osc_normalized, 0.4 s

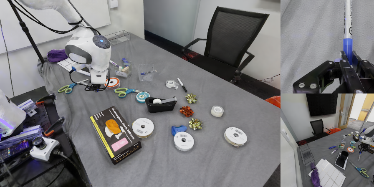R 417 -24 60, -14 40 -91, 95 31 -1, 15. Camera 263 -722 612, 40 62 -67, 82 -58 -5

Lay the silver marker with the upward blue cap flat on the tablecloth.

[-0.001, 0.001, -0.106, 0.000, 0.000, 0.000, 0.99]
